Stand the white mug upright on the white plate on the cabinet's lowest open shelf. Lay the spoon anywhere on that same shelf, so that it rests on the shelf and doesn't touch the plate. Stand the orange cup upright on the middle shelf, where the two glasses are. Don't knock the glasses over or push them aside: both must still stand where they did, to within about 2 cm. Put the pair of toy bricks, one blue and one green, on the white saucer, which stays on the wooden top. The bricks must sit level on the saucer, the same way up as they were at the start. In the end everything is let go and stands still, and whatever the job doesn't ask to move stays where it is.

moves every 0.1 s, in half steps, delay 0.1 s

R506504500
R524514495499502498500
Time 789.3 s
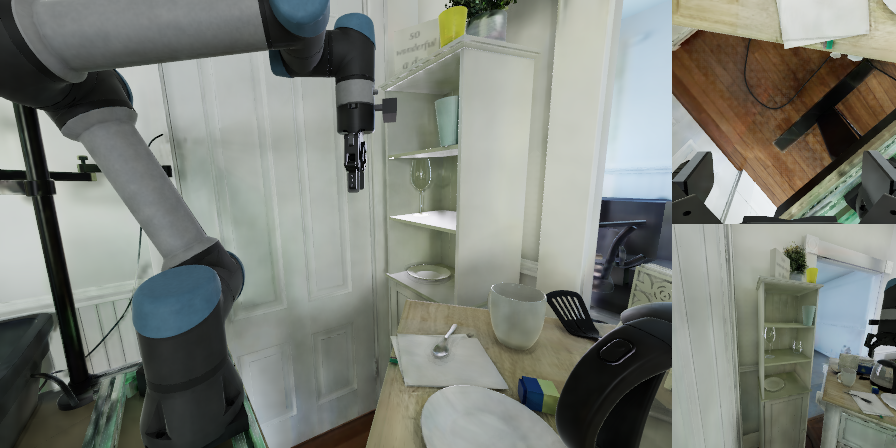C511 R509513389499600500480499402085

R551530487500502494500
R583552477499504492500
R613574466500506487500
R638596452499508485500
R654616438497510482500
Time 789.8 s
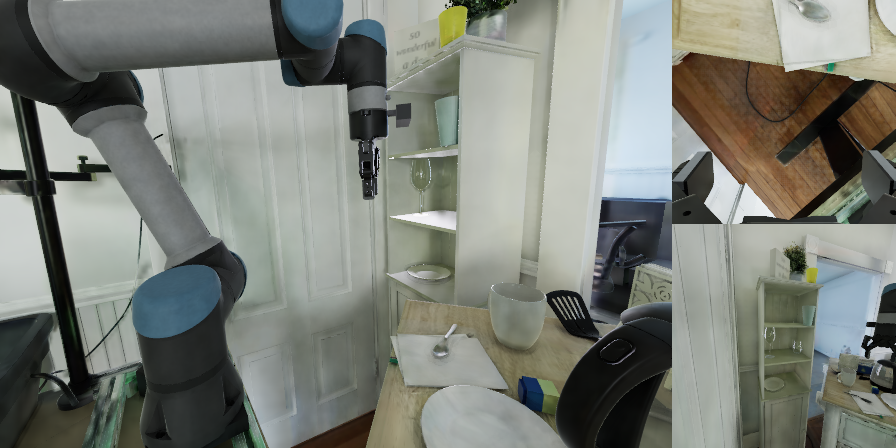C511 R518518387503600500478500402085

R662630424497512480500
R663642411494512479500
R656650398494514479500
R644654388493514477500
R627652384492514479500
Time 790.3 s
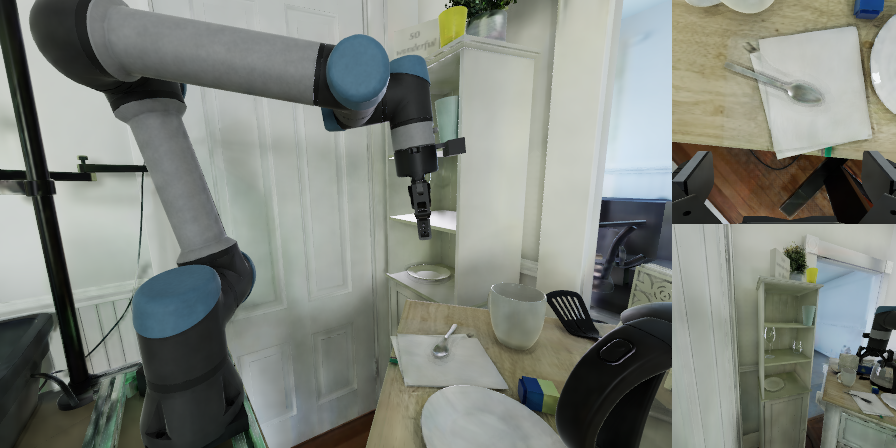C511 R543536376514599497473501404085

R608648383492514479500
R587638386491512482500
R568624396491512482500
R548606407492510486500
R533588423493508488500
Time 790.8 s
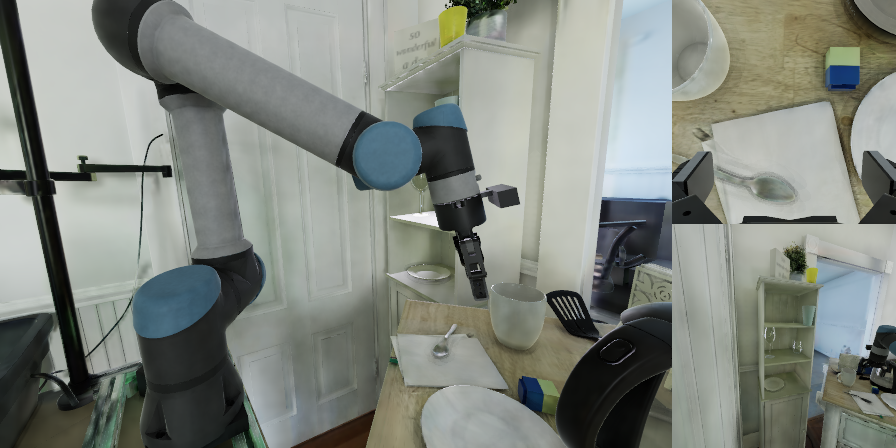C511 R559556359525597492466501406085

R519564444495506491500
R510544464496504495500
R503528480
R500518489
R498512494
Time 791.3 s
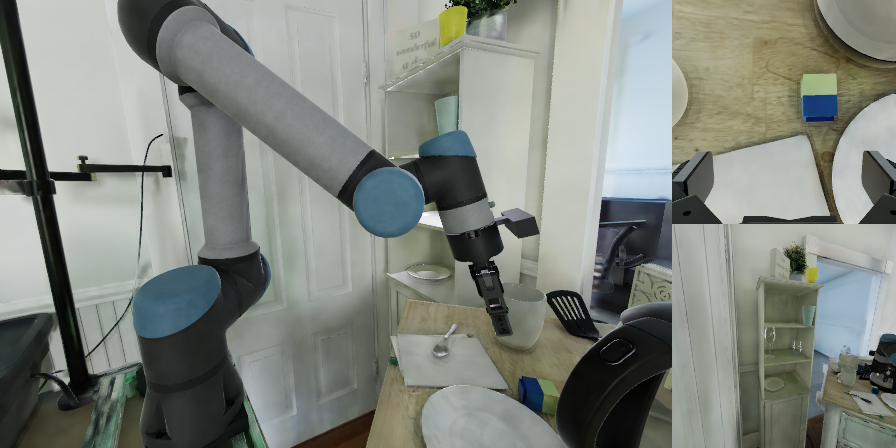C511 R563565351529595489463500407085

R497510497
R495508498
R496506500
R497502499
R498500501
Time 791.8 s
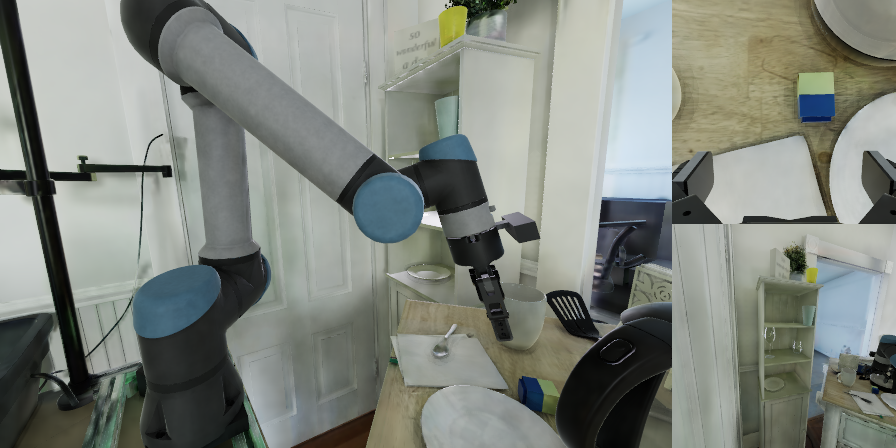C511 R563566350529595488463500407085

hold
hold
R504506494500500500462
R510514488500498500462
R516522479502498499462
R514520482
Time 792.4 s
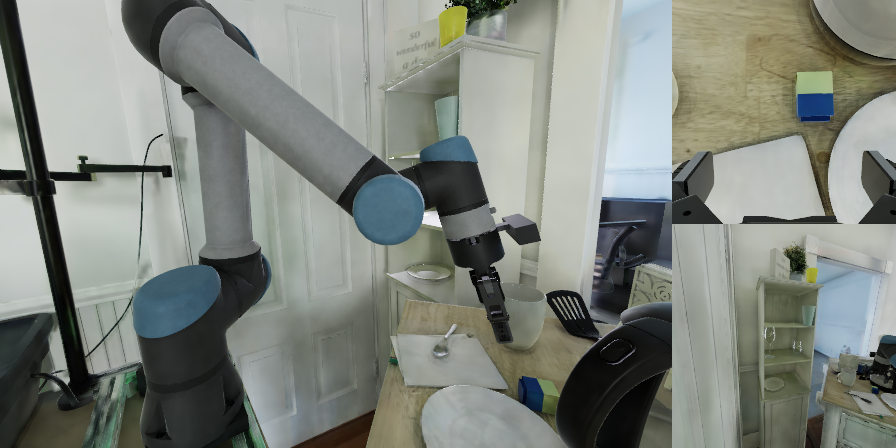C511 R563567350529595488463500407078

R516524479502498499476
R518526478500498500489
R519530476
R516524479
R518524478
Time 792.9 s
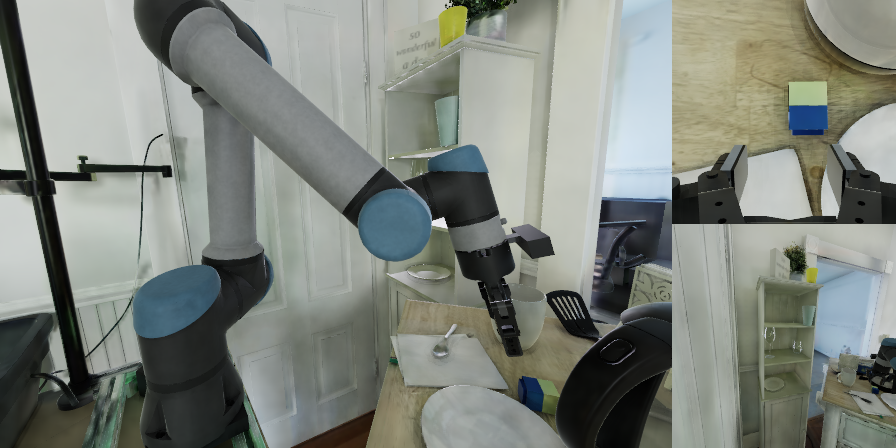C511 R565571347528595489464500407047

R519524476
R521526475
R518520478
R518522480
R519522482
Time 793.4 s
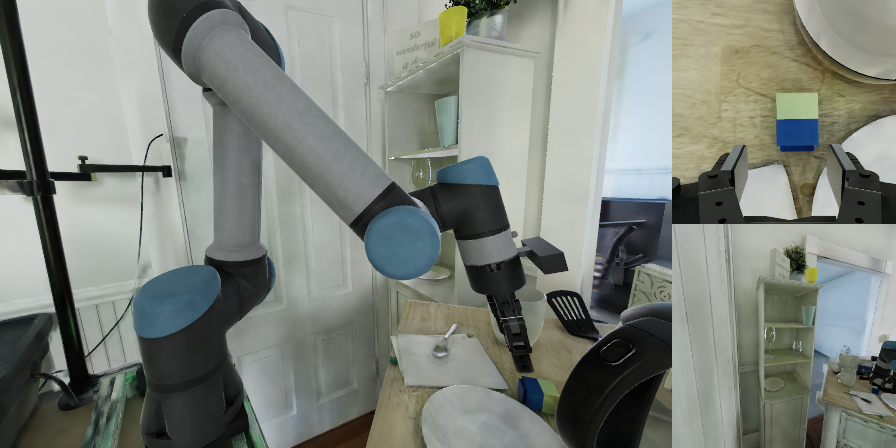C511 R567575343528595489464500407047

R519524482
R519524482
R518524485
R515522490
R514522492
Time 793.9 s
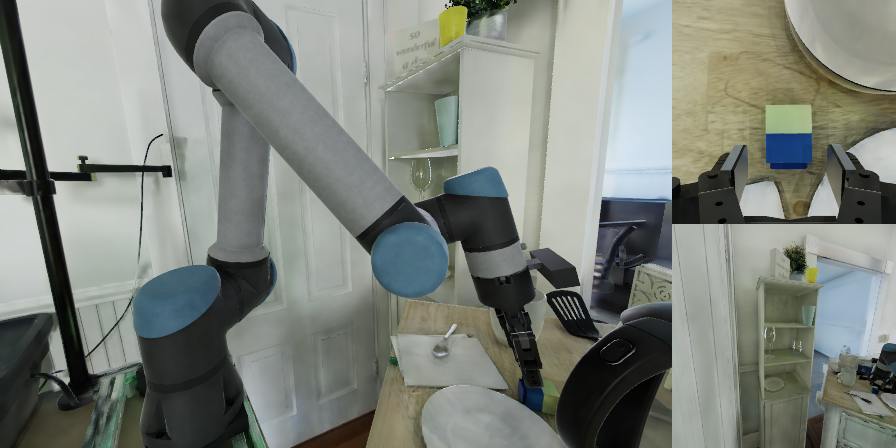C511 R569579341528595489464500407047

R513520495
R513518495
R513516495
R511514496
R511512496
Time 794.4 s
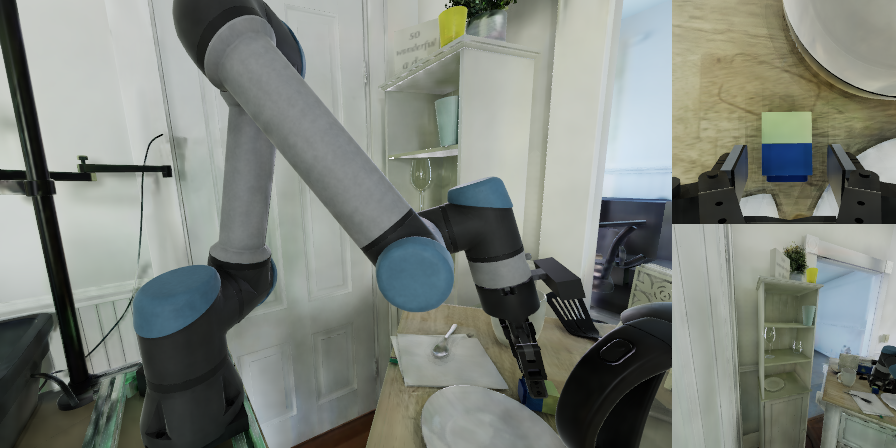C511 R570582340528595489464500407047

R509510496
R509510496
R509510496
R509508496
R507508497
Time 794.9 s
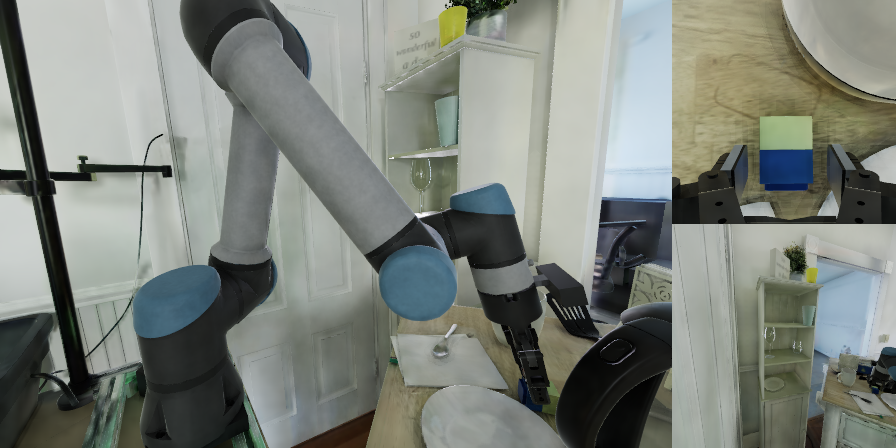C511 R571585340528595489464500407047

R508506499
R508506499
R508506499
R508506499
R508504499
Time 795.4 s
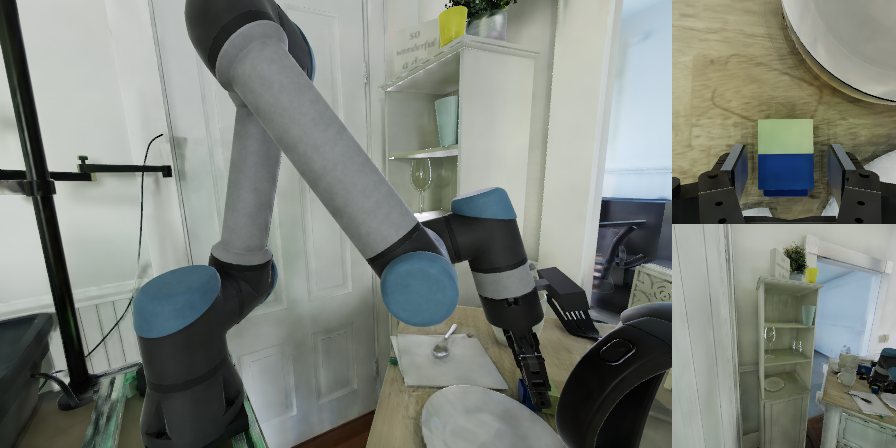C511 R571586339528595489464500407047

R508504499
R508504499
R508504499
R508506499
R508504499
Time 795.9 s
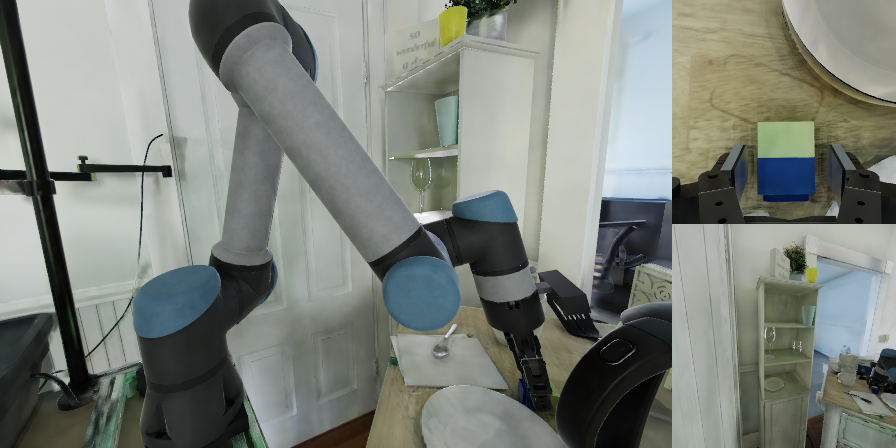C511 R572587339528595489464500407047

R506502500
R506500500
R506500500
R506498500
R504498499
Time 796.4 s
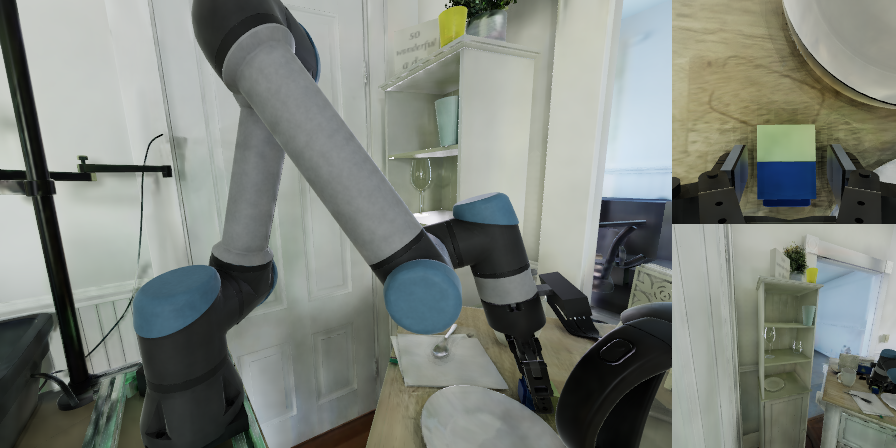C511 R572588339528595489464500407047

hold
hold
hold
hold
R498500501500498500460
R498500501500498500460
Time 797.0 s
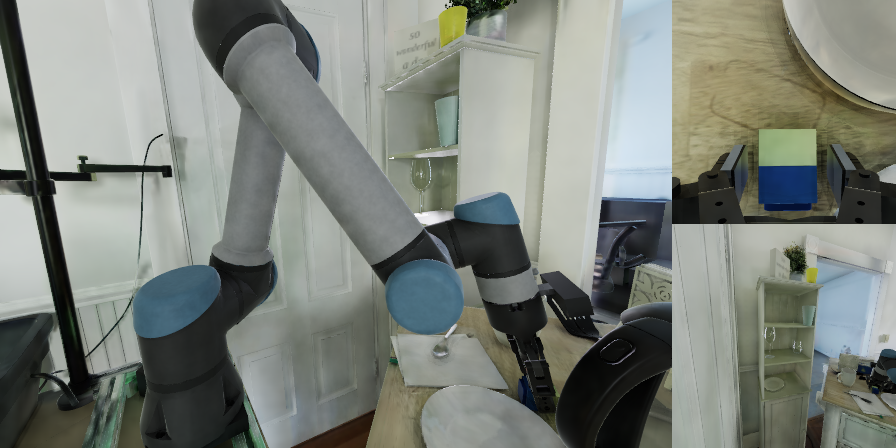C511 R573588339529595489465500407047

R498500501500498500460
hold
R498500501500500500467
R498500501500500500471
R498488501500502500471
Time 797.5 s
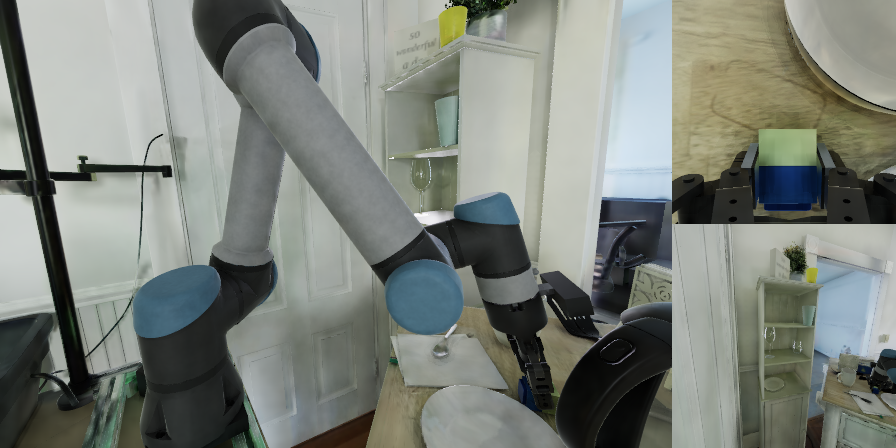C511 R573588339529595489465500406029

R497476499500502500471
R497464499
R495456498500504500490
R493452494500506500490
R491452493500510500490
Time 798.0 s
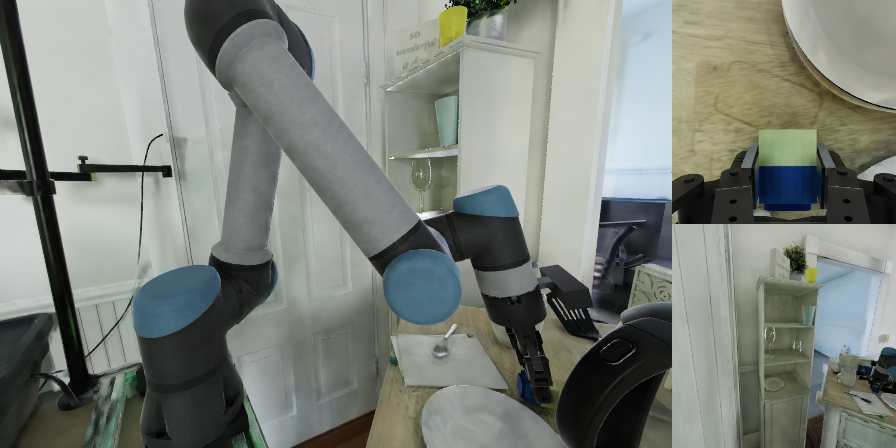C511 R572584339529595489465500406029

R482460487500516500490
R474468482500524500490
R471478479500528500490
R464486477500532500490
R461492476500534500490
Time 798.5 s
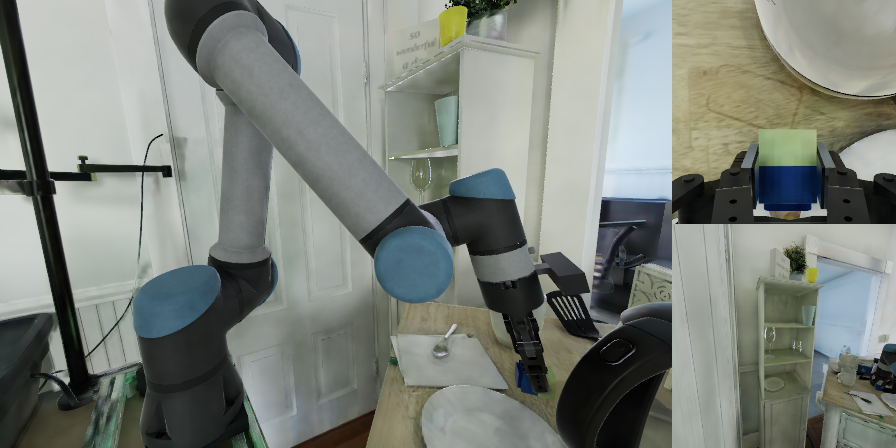C511 R569579337528595487456500410029

R459496475500534500490
R467496480500528500490
R467498480500528500490
R465498481500528500490
R462498478500532500490
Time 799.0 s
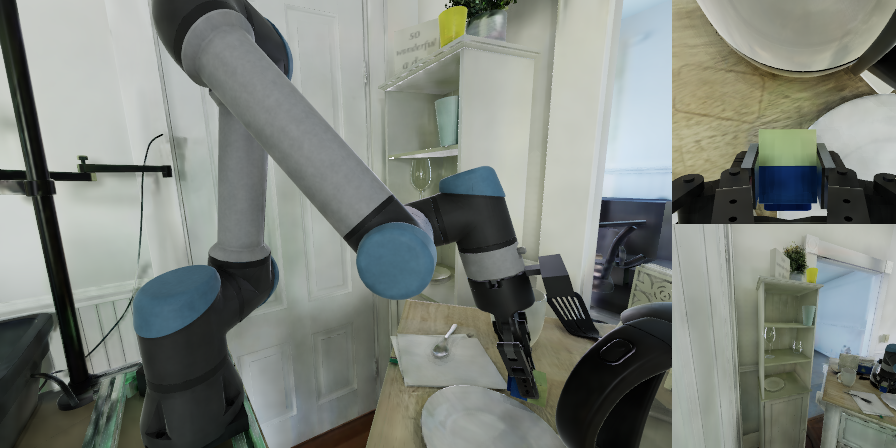C511 R564578334525595483443500418029

R468500482500526500490
R467500480500528500490
R465500481500528500490
R462500478500532500490
R468498482500526500490
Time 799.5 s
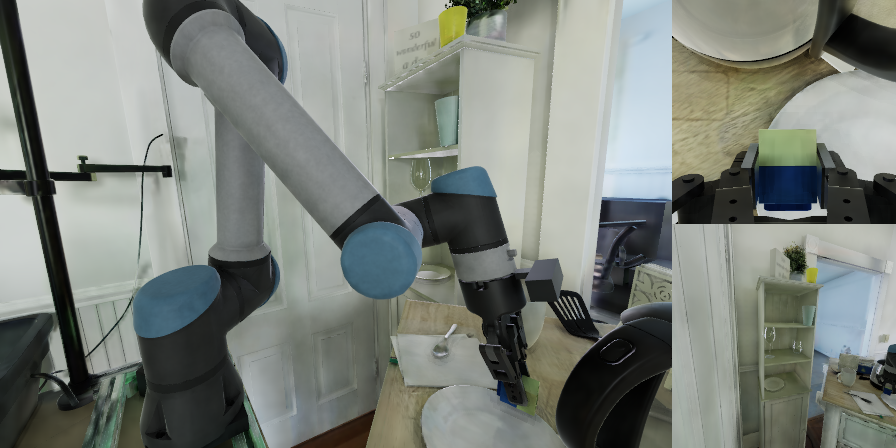C511 R559578331523595479431500427029

R467498480500526500490
R465498481500528500490
R462500478500530500490
R468500482498526501490
R468500482498526501490
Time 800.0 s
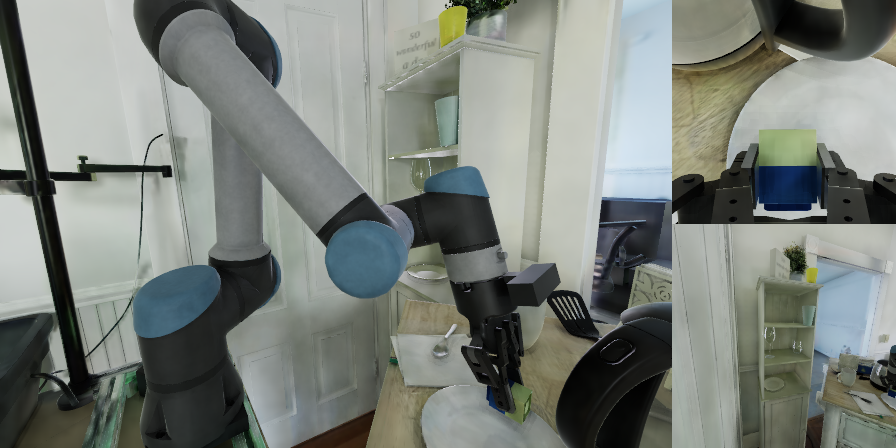C511 R554578328519595476422500438029

R468500482498526501490
R468500482500526500490
R468500482500526500490
R473506485500522500490
R476510488500518500490
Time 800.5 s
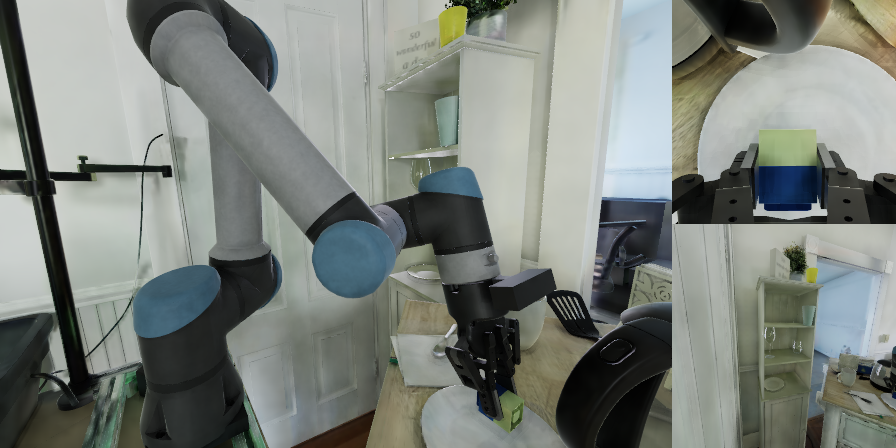C511 R549578326516595473414500449029

R481514490500516500490
R484516491500514500490
R486516492500512500490
R489518493500510500490
R492518495500506500490
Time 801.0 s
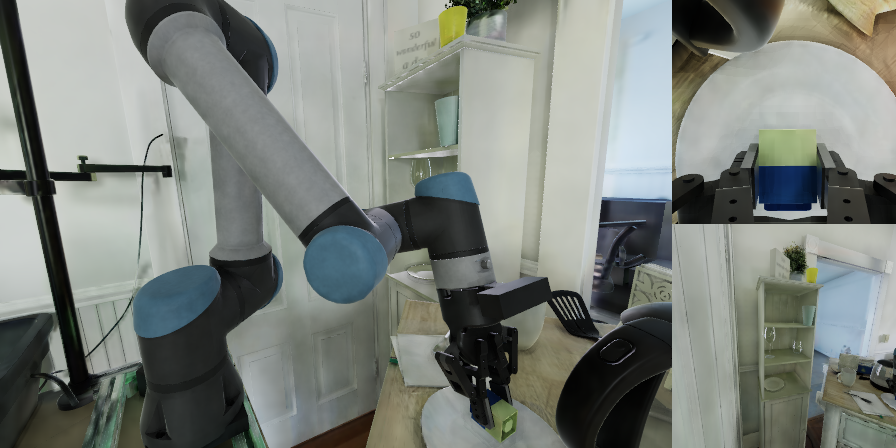C511 R546580324514595472410500456029

R494518496
R497516497
R497516499
R497514499
R499514498
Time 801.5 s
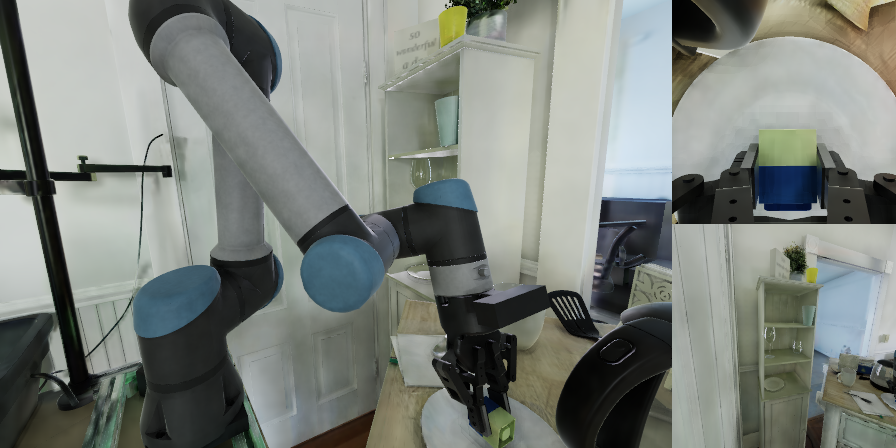C511 R545582324514595472409501458029

R499512498
R500512500
R500512500
R500512500
R500512500
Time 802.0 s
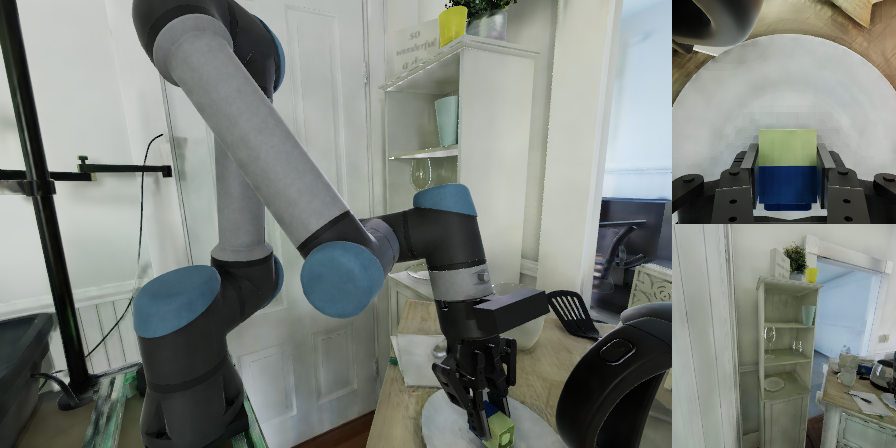C511 R545584323514595472409501458029

R498512501
R498512501
R498510501
R500510500
R500510500
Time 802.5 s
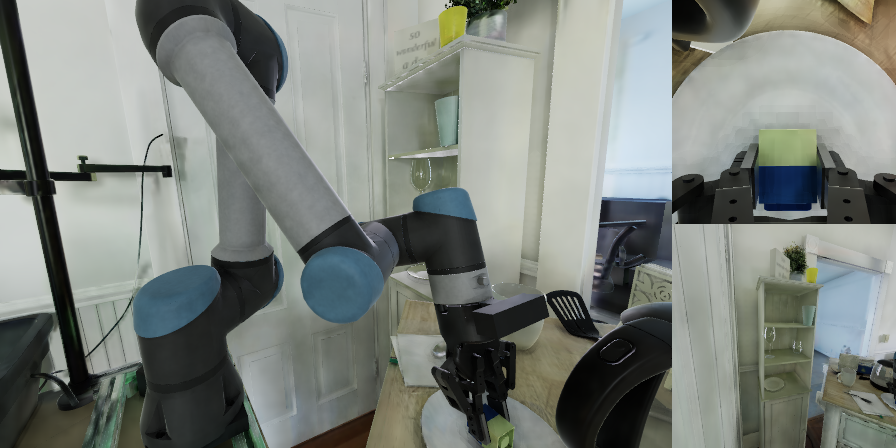C511 R545585324514595472409501458029

R500508500
R500506500
R500506500
R500504500
hold
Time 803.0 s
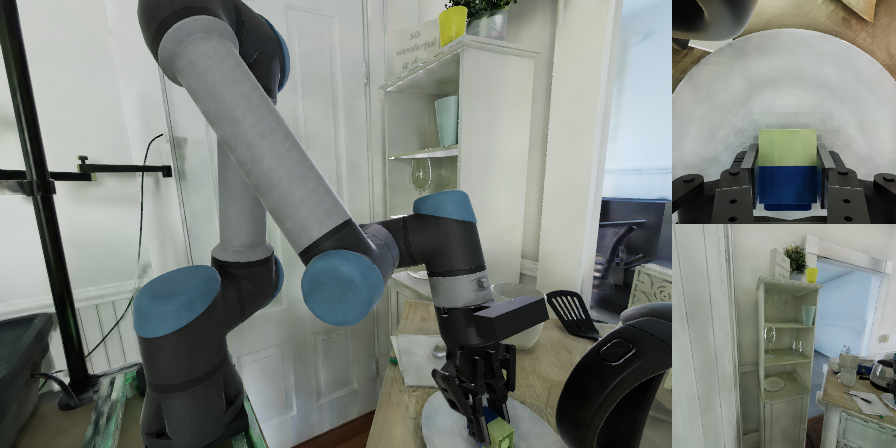C511 R545586323514595472409500458029

hold
hold
hold
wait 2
R500498500500502500540
R500498500500502500540
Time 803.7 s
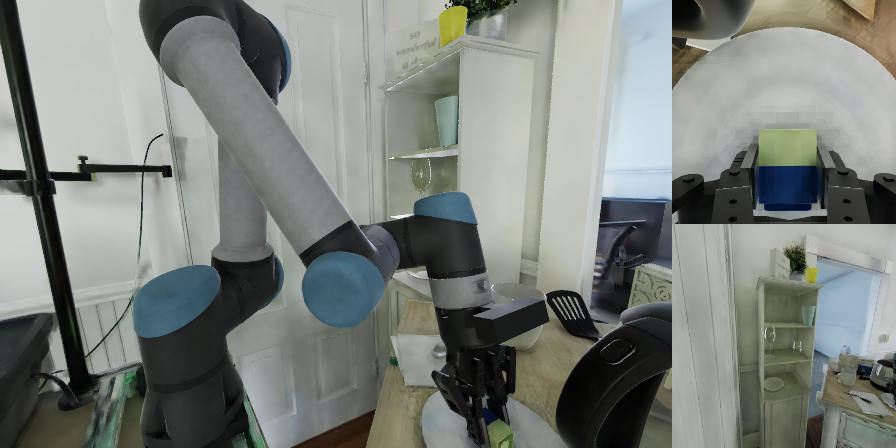C511 R545586323513595472409500458029

R500498500500500500540
R500498500500500500540
R502488499496510500540
R501478497492520496534
R501466497485530495520
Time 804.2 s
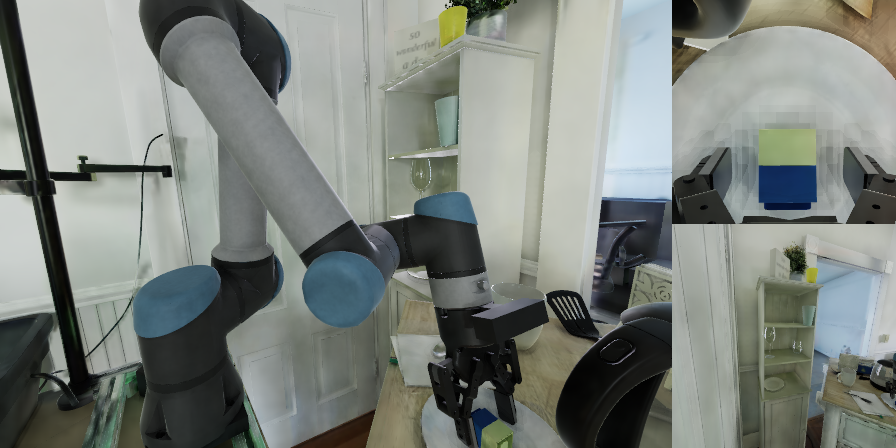C511 R545586324512595471409500460067

R500458496483538494516
R501460497483536494509
R501460497483536494500
R501460497483536496500
R501468497488528496500
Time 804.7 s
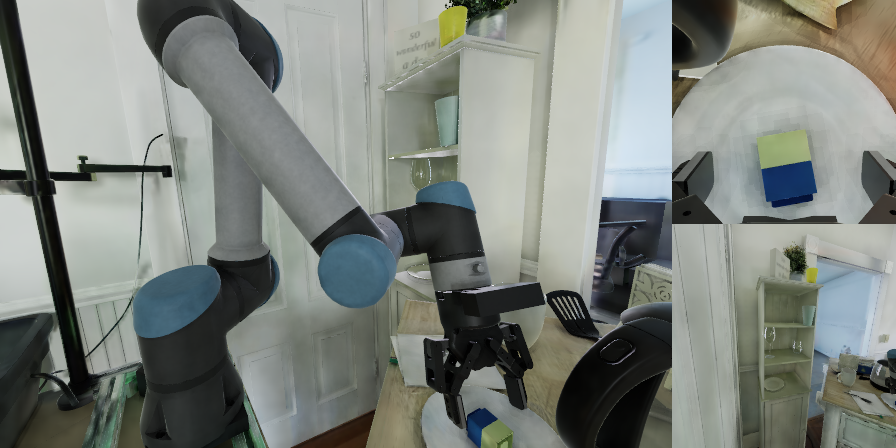C511 R545581323509592462403500476085

R501478497490520497500
R501486497495512498500
R501492497497506499500
R502494499
R502496499
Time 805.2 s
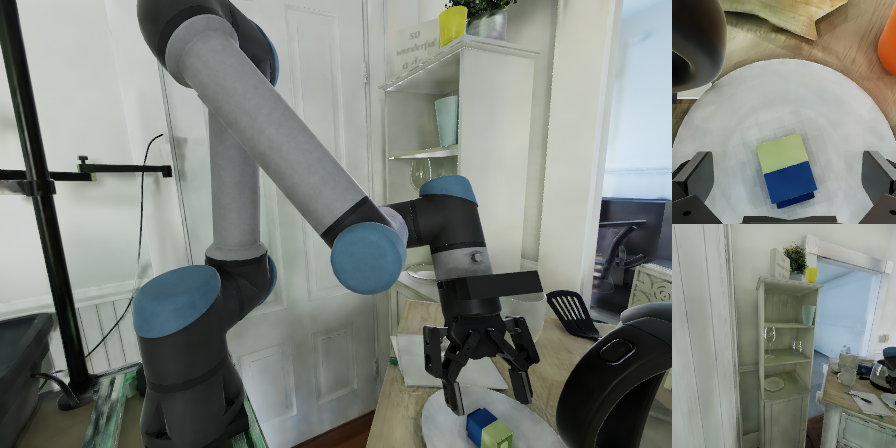C511 R545578323506590457401500486085

R502496499
hold
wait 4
R491500493494502500500
R464496473481512501500
R429488448462522501500
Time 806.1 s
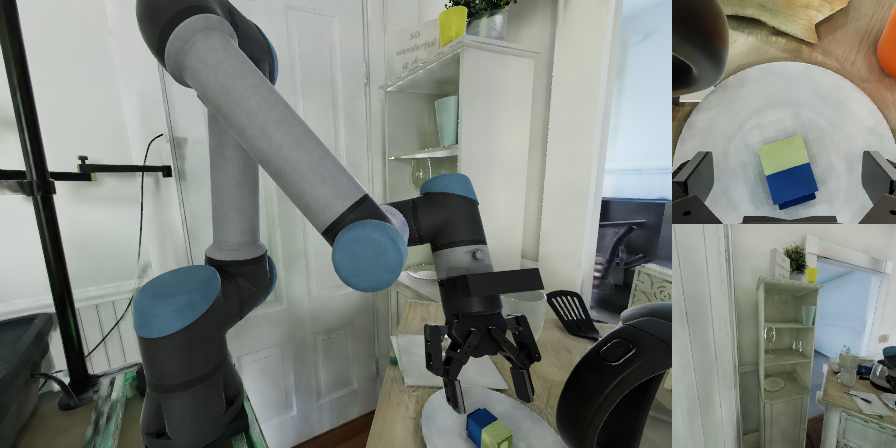C511 R545577322506590456401500487085

R394476429445532501500
R371460418432538500500
R368450422431538498500
R389452437441532497500
R422464459458522497500
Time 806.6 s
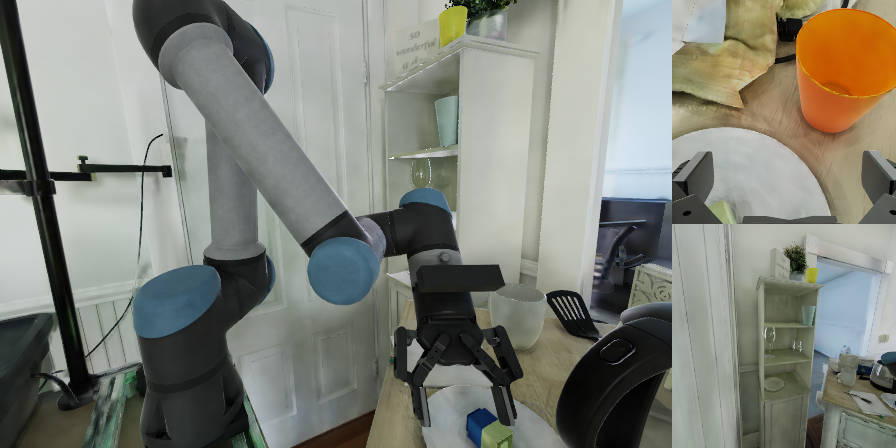C511 R530573312497575434400498503085

R453478477473512497500
R474488488487506499500
R486496497494502500500
R493498498
R496500500
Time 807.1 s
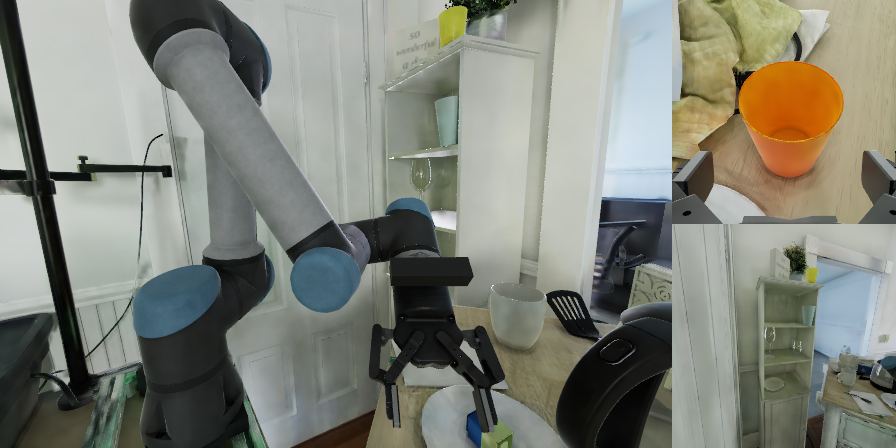C511 R523570308492565424401500510085

hold
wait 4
R499508492
R497514482
R496520472
R496520474
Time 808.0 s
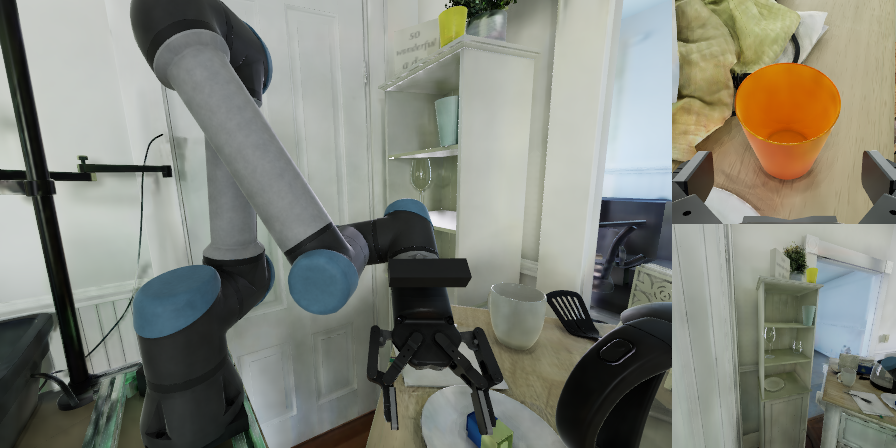C511 R522570307492564424400500510085

R495522470
R495524470
R495526470
R495526470
R496526472
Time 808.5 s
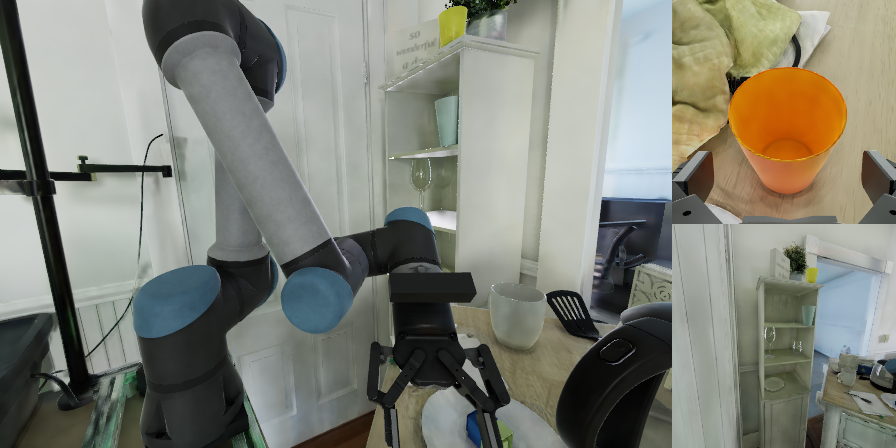C511 R522573303493564424400500510085

R496524474
R497522475
R498522477
R497520480
R497518482
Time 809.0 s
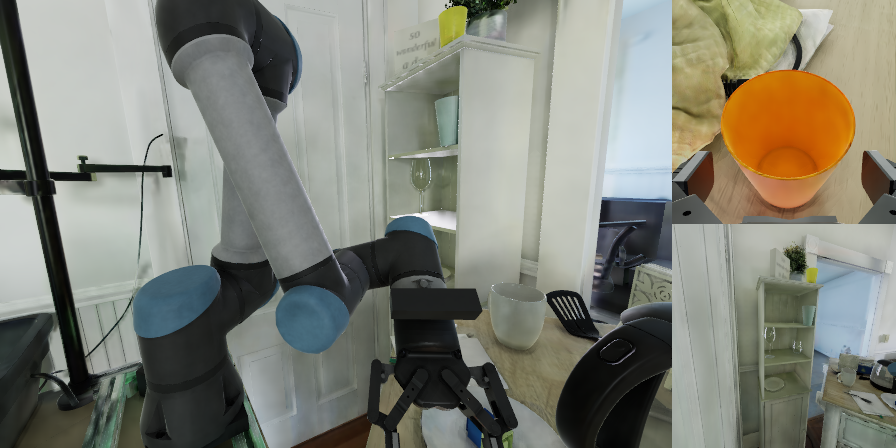C511 R522576299493564424400500510085

R496516484
R497514486
R498514488
R498514488
R498514488
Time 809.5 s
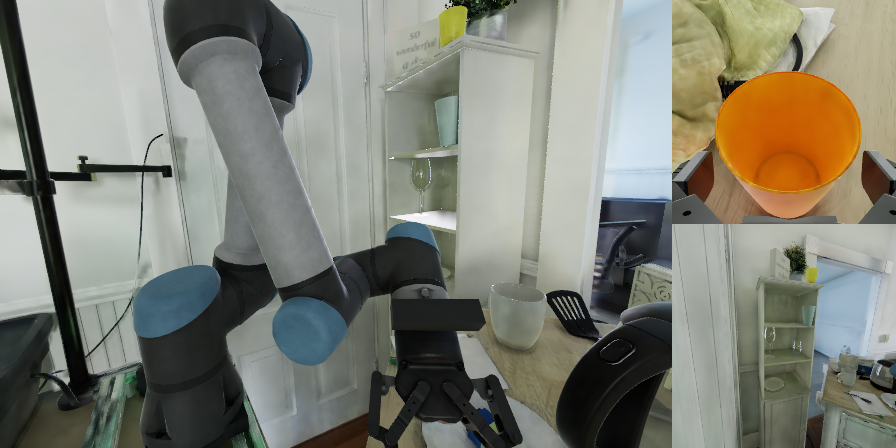C511 R521578297493564424400500510085

R498512490
R498512490
R499510492
R497510493
R497510493
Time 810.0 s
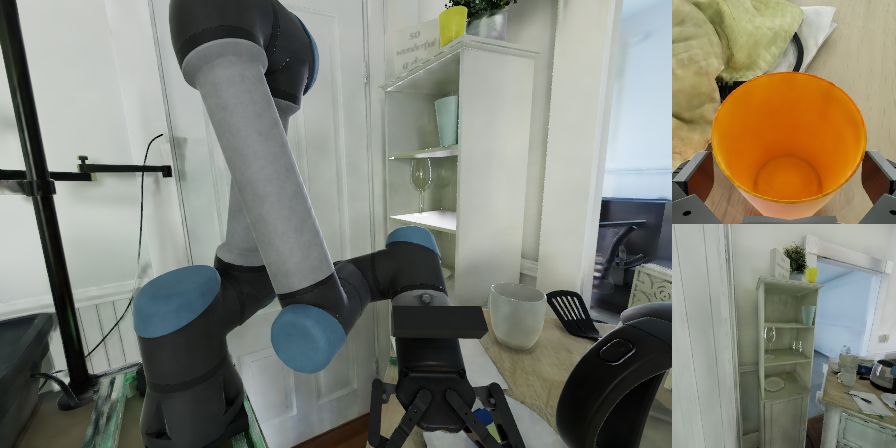C511 R521579296493564424400500510085

R497510493
R497510493
R499510492
R499510492
R499510492
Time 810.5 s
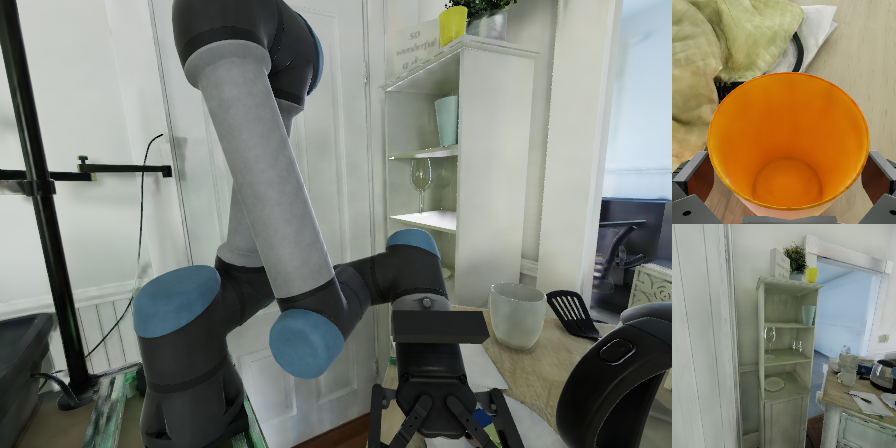C511 R521580295493564424400500510085

R497510493
R497510493
R498508494
R499506496
R499506496
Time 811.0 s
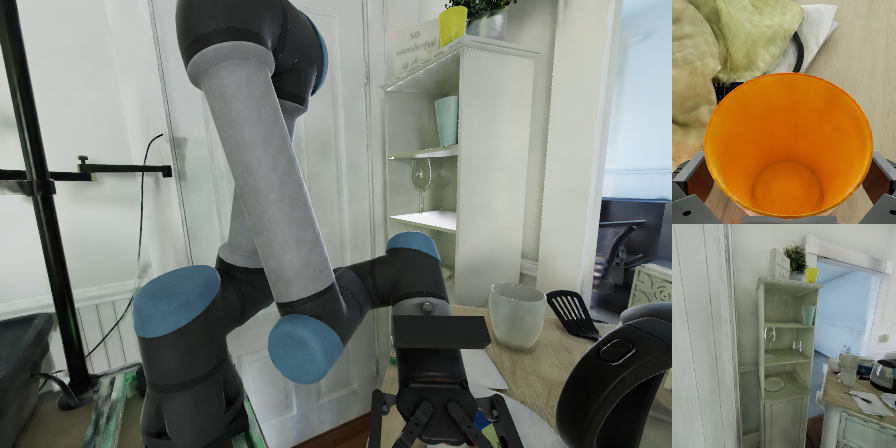C511 R521580294493564424400500510085

R499504498
R499504498
R499504498
hold
hold
hold
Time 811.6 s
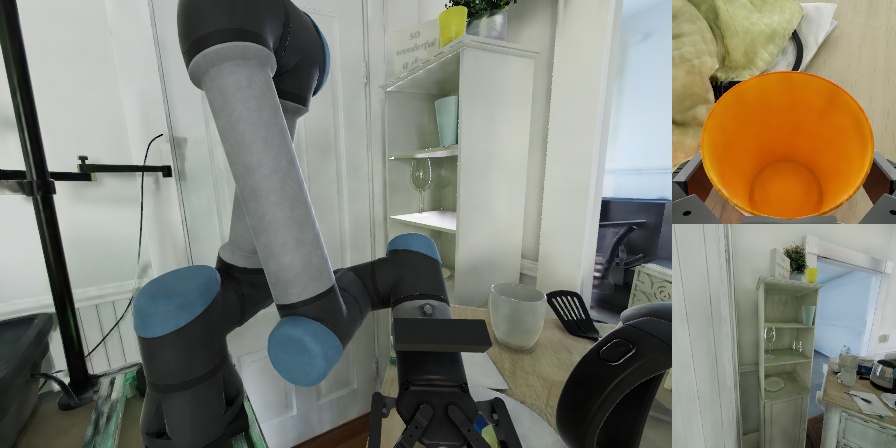C511 R521581294492564424401500510085

hold
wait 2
R502498499499500498460
R500498500499500498460
R500498500499500498460
hold
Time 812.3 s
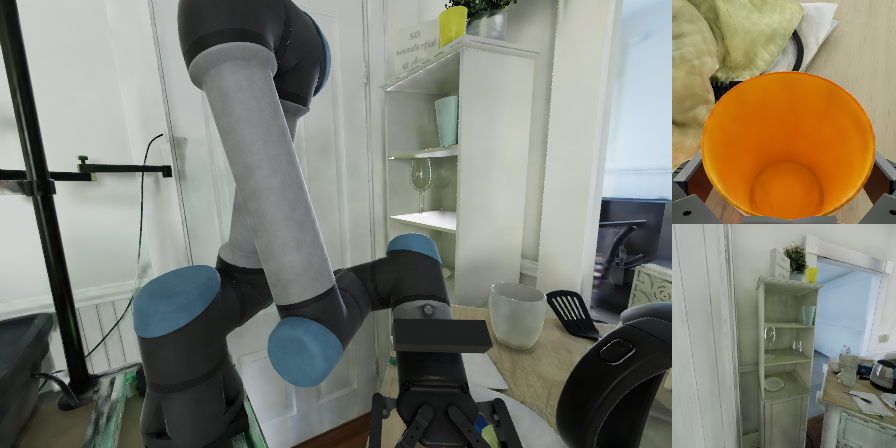C511 R521581293492564424401500510078

R498500501500500500460
R498500501501500502460
R497488503501500502460
R498476505501500502460
R498466507
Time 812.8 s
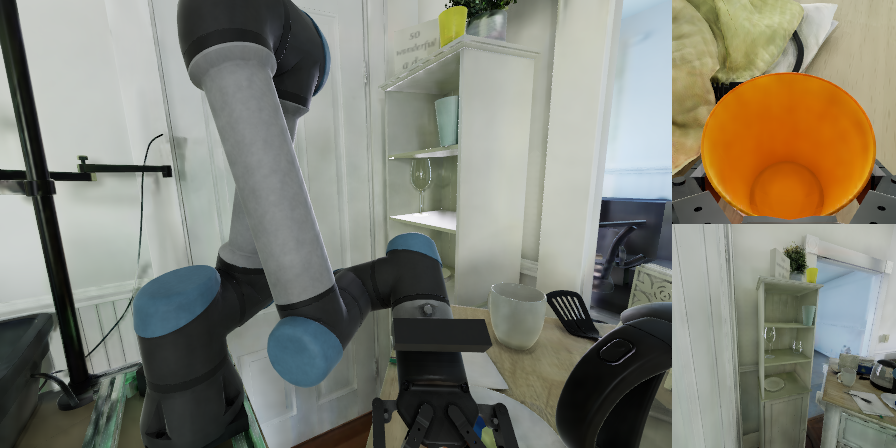C511 R521581294492564424401500510068

R498458511500498500490
R499454515499496498490
R498452518
R499462515
R498462518500494500490
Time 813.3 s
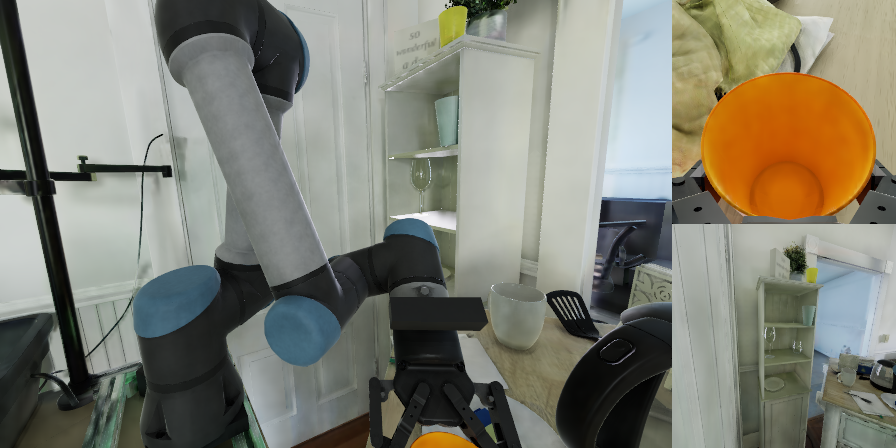C511 R520575295493564424400500509068

R499462520
R498460522500494500490
R499468520
R497466520500494500490
R497464520
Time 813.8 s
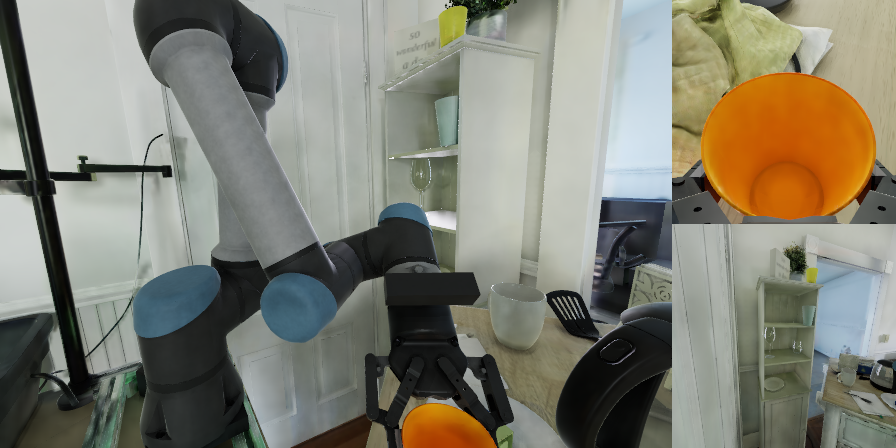C511 R520570298495564424400500507068

R496462523500494500490
R496468518
R497466520
R497464520500494500490
R498460522500494500490
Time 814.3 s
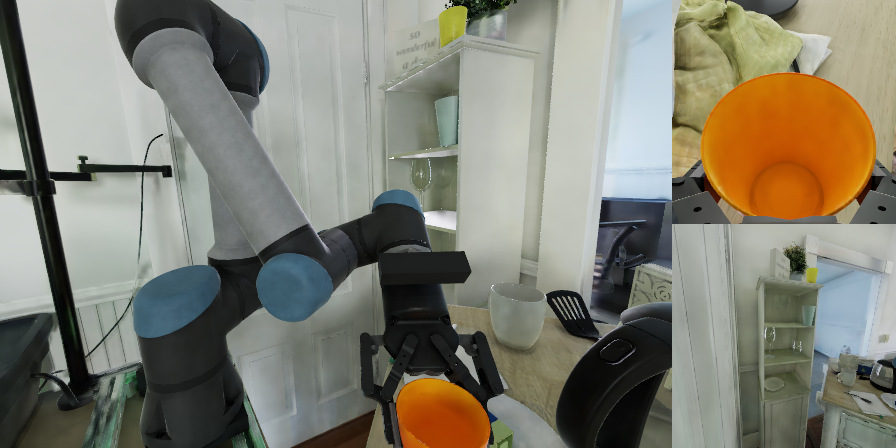C511 R519565301497565424400500504068

R499466520
R501474515
R501484508
R502490506
R501494502
